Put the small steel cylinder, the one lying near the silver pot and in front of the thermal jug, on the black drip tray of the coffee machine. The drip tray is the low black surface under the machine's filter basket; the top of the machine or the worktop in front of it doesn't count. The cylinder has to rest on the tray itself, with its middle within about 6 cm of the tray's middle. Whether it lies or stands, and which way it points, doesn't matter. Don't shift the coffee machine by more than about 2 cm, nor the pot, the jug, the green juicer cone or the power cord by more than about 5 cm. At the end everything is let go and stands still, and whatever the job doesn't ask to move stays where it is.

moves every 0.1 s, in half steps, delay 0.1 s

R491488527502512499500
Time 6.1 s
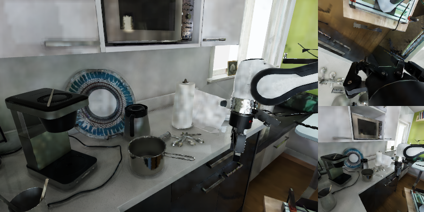C521 R570607389492598483472481406087e664512323

R482478552502522499500
R473468580503536498494
R465462597504544499494
R467470586503538498495
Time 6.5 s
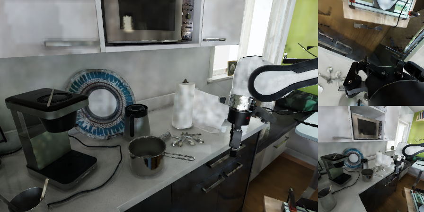C521 R569604395490598485462483409084e661511324

R463474586502542499500
R457476588502548499500
R453478593504554499495
R450480595504556499495
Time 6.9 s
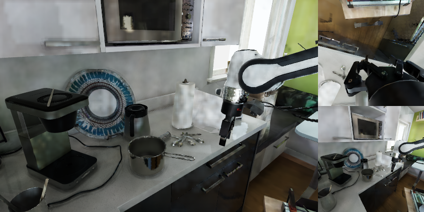C521 R565600406489599490444485418081e654508327

R446484593504558499493
R443488589503558498500
R444492586503558498494
R443496585503558498500
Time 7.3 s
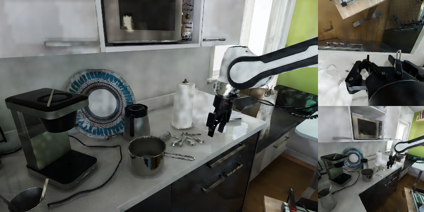C521 R559598418487599496424487437073e645506332

R442500583504558499495
R441502581504558499500
R440506580504558499495
R441506579504558499500
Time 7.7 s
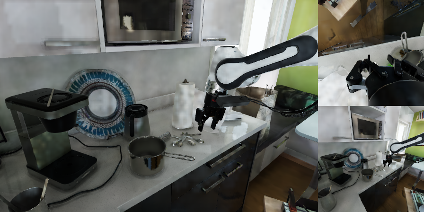C521 R553599428488599501409490460067e636505337

R441510579504558499495
R441510579506558498500
R440514580506558498495
R441514581507558496500
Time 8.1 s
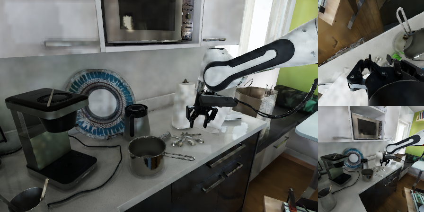C521 R545600437489599506401490487061e627505343

R442518583507556496495
R442520583508556495500
R440522584508556495495
R437524584509558496500
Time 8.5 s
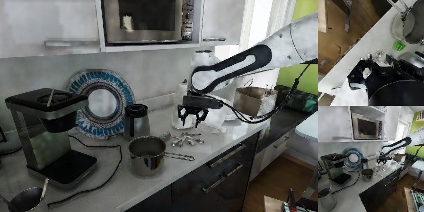C521 R538603446493599510402491515056e617507350

R433526584509558496500
R430530583509556496500
R426532584508554495500
R425536582508554495500
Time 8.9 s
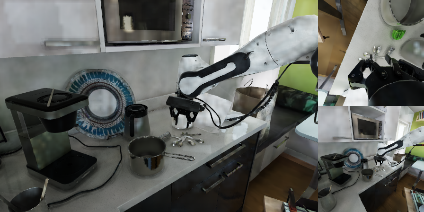C521 R530608455497599514410491542054e607512358

R441526567506540494500
R448524563506536494500
R456520557503532493500
R458514553503530493500
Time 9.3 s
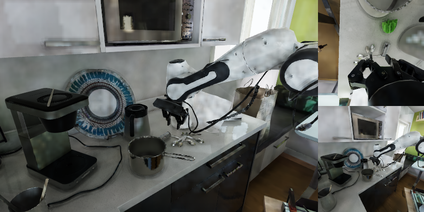C521 R520614464500599517420490559054e597519365

R463512546503526493500
R466512539501520494500
R471510533501514494500
R475506528499510496500
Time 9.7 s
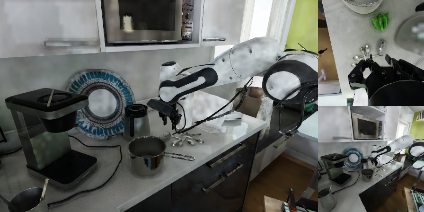C521 R515617469503598518427490568054e590525369

R479502523501506497500
R481500519501506497500
R482502516
R484502515499506498500
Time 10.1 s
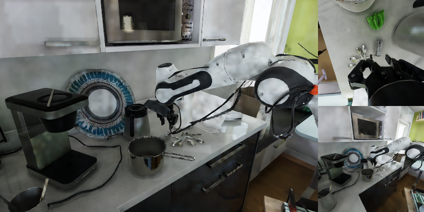C521 R513618473505598519428490569054e587529372

R487502513
R491500508
R493496504
R497494502
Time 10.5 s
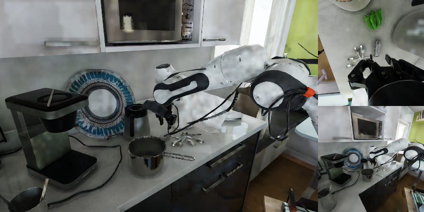C521 R511619474505598520429490569054e586531373

R497494499
R497494499
R497496499
R497498499
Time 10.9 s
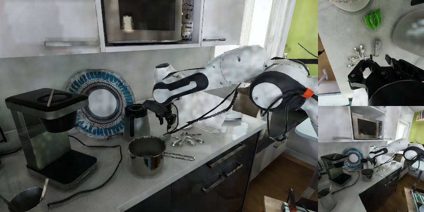C521 R511619474506598519429490570054e585531373

hold
hold
hold
hold
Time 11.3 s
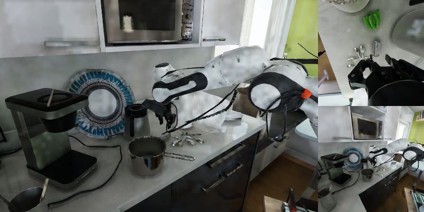C521 R511619475506598518430491571054e585532374

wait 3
R496526493502496506500
R491548489503492512500
R491550489506490513500
R494558494506488513500
R497552495505488511500
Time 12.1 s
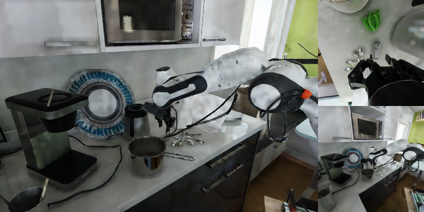C521 R509624474503598520430488570054e584532374

R497546495504490509500
R496542498504490509500
R496530498503490508500
R494526499503490508500
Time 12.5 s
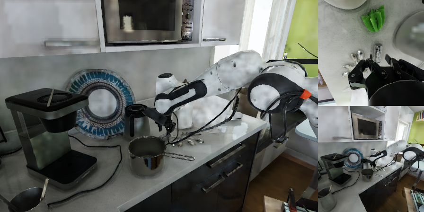C521 R509630474500598521429485569054e584532374

R494522499502492506500
R496522501502492506500
R496524501502492506500
R495526503502492506500
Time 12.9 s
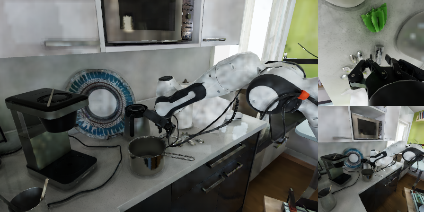C521 R509633474499598521429485568054e584533374

R497522502502494506500
R497516502502494506500
R497510502502494506500
R496506501502492506500
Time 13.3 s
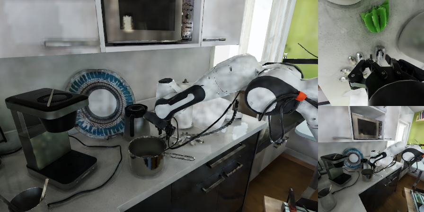C521 R509636475499598521429485568054e583534375

R496504501502492506500
R497504499502492506500
R499504498501494504500
R502502496
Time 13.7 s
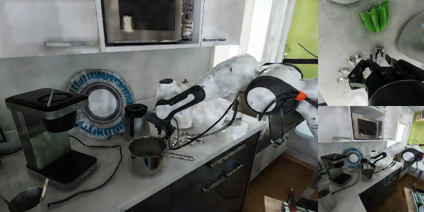C521 R508636475497598522428483567054e583534375

R501498494
R501494494
R501494494
R503494493
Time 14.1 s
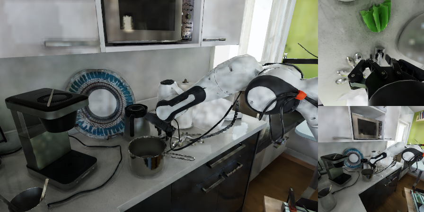C521 R508637475496598522427482566054e584534375

R502496496
R503498498
hold
hold
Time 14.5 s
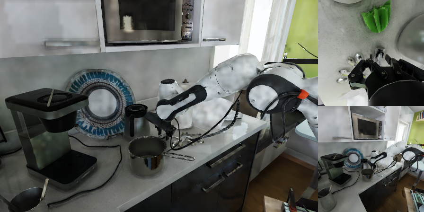C521 R509636475495598521427482566054e584533375

hold
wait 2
R498500501502500499460
R498500501502500499460
R498500501502500499460
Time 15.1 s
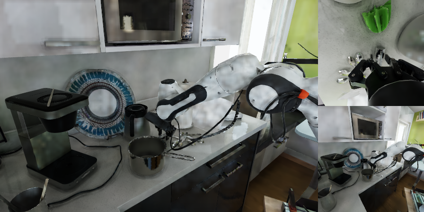C521 R509636475496598521427482566046e584533375

R498500501502500499460
R500500500502500499468
R500500500502500499468
R501500502502500499468
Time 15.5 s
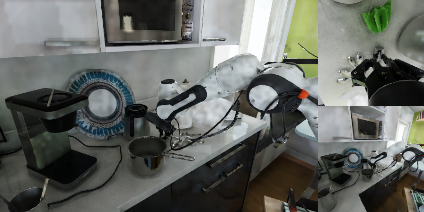C521 R509636475496598521427482566033e584533375

hold
R502500503
R502500503
R502500503
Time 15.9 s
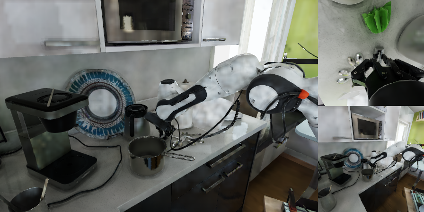C521 R508636474496598521427482566033e584533375

R504476499
R508450497
R513410491500498500490
R518378484500494500490
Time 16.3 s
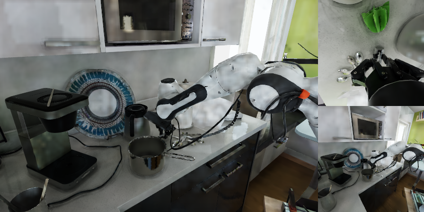C521 R508634475495597523427481565033e585532374

R527354475501484497490
R533344469502474496490
R525344458505466497490
R518350448505462497490
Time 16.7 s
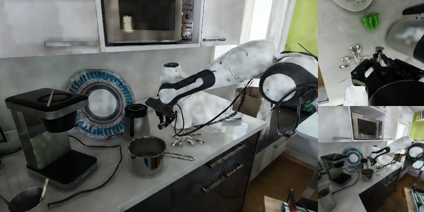C521 R509613475491596525423478559033e591525369

R487376425507456496490
R457398409507454496490
R440436403507456496490
R434464409507458496490
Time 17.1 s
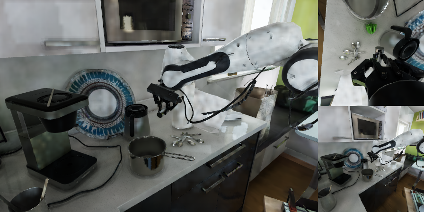C521 R505593466485595528413474541033e597517362

R436482420507462496490
R460492450505472497490
R457494456508474497490
R451494458509470499490
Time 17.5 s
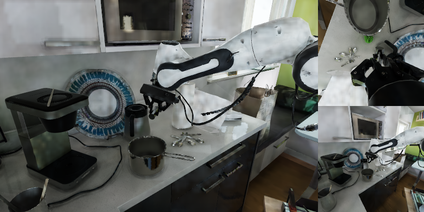C521 R495590454481594527407474525033e598516358

R438492449510466501490
R430494440510464501490
R427494440510464501490
R430496443512464500490
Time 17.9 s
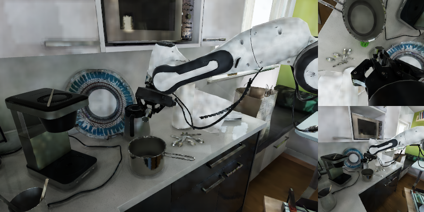C521 R486590446476593528404472509033e597516357

R429498446513464501490
R426500448513464501490
R426502448510464501490
R422508450510464501490
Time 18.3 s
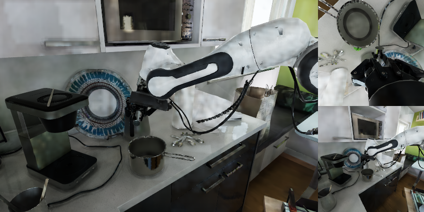C521 R476589436470591527405471491033e595516355

R419512452510464501490
R415514453511464502490
R412518452511464502490
R408520455511466502490
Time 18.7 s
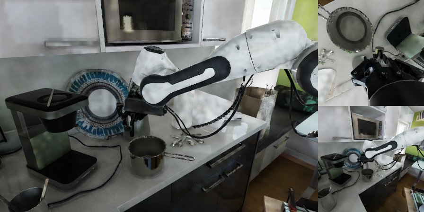C521 R466591427465590525408471473033e593517354

R407522456511466502490
R426516474508474502490
R427520476508476502490
R424524475510474501490
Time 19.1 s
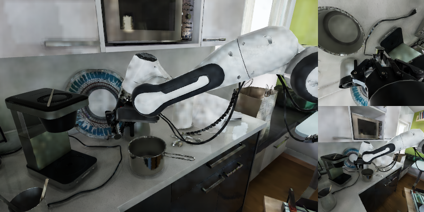C521 R456595418460589523413472459033e588520354

R416530466511472502490
R429524475508478502490
R426532474507478503490
R425534472508478502490
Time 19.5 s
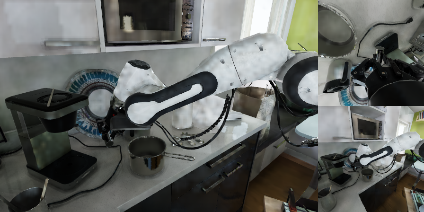C521 R448599411457588521419473448033e584523354

R418540470508476502490
R431532478507480503490
R432534480507482503490
R436532486507484503490
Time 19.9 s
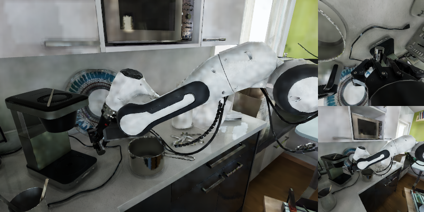C521 R440605405455587519425474439033e579527354

R439532487507486503490
R442528488504486502490
R453520494504490502490
R457514499504494502490
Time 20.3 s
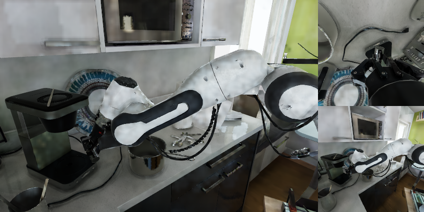C521 R435610401453587518429475434033e575530355

R461512502
R462510501
R465510501
R466510503
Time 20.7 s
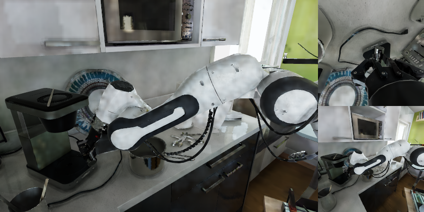C521 R432612399453587517431476432033e573533355

R467510505
R467512505501500502490
R469510508
R473506510
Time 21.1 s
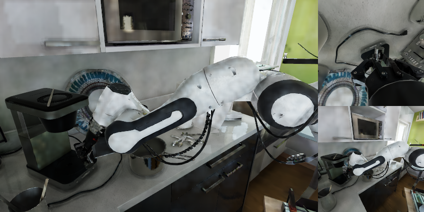C521 R430614397453587517431476431033e572534354

R477502512
R480500513
R483498514
R484500513
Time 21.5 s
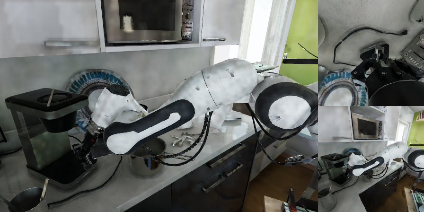C521 R429614397452586517432476431033e570536355

R489500509
R495500508
R501500504
R506500501
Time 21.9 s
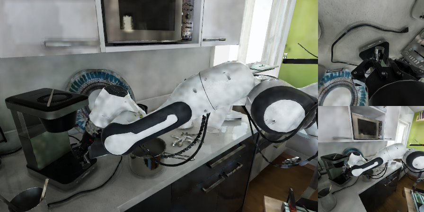C521 R426614399451586518432475431033e569538355

R506500498
R507500496
R505498497
R505498497
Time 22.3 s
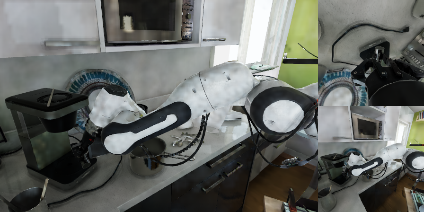C521 R426614399452586518431476432033e569538355

R504498495
R505498497
R503498498
R504498499
R504498499
R488512508
R475526516
R456536524
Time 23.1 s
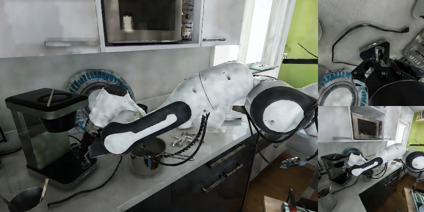C521 R427615399453586517431476432033e569539356

R443542530501502502490
R439542528
R441536524
R446530523
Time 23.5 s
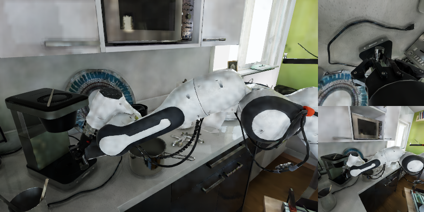C521 R423619402454587518430476433032e565545357

R451522520
R456518517
R464514511
R465514508
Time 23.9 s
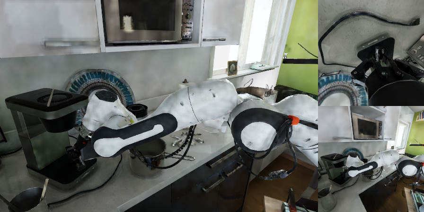C521 R418622405453587518429476434032e561552359

R467514507
R466516506
R467516505
R472516501
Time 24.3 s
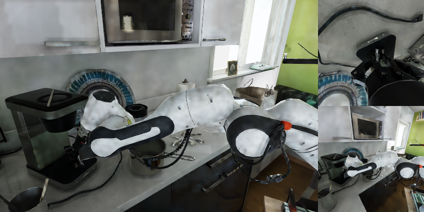C521 R416622406454587518429476434032e560557359

R475512497
R480510494
R481508493
R485508491501494502490
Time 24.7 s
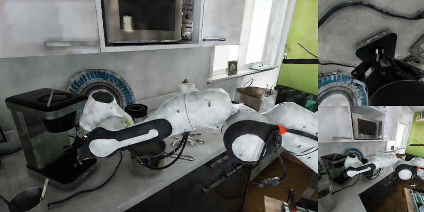C521 R415623407453586519429476434032e558560360

R485508491501494502490
R487510492
R491508494
R493504497
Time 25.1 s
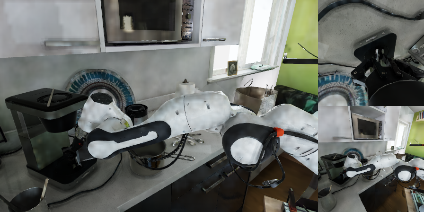C521 R413624407453586518430476433032e558562359

hold
hold
hold
hold
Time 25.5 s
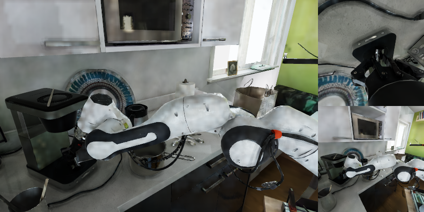C521 R412624406452586518431475432032e557563359

R503500501
R503500501
hold
R503500501
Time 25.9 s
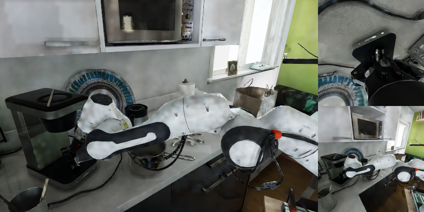C521 R412624406452586518431475432032e557563359

R503500501
R503500501
R503500501500502500520
R503500501500502500520
R503500501500502500520
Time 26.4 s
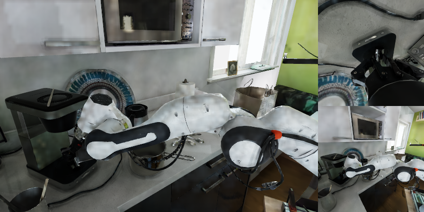C521 R412624406452586518431475432036e557563359

R504500499500500500513
hold
hold
hold
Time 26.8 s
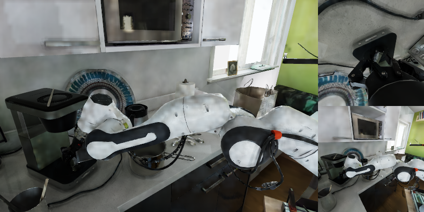C521 R413624407452586518431476432052e557563359

hold
hold
R502496499
R499496498
hold
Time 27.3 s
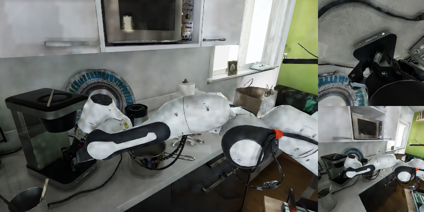C521 R413624406453586518431476432052e558562359

R511492488
R524488478
R546476461
R564464449
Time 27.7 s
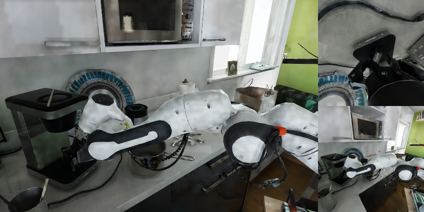C521 R414623405451585518431475432052e559558358

R558468457
R568452458
R572438460
R568432468
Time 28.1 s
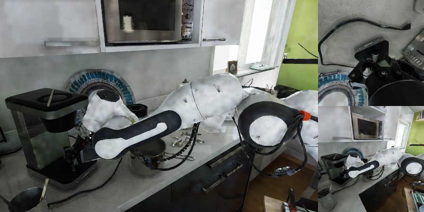C521 R420618398451586517432474432052e565545356

R559428474
R541448486
R524472494
R512494500
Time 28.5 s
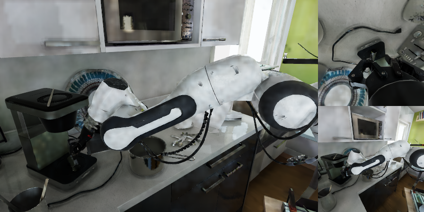C521 R428607394451586517431474432052e571534353

R503504501
R497506502
R492500503
R492496503
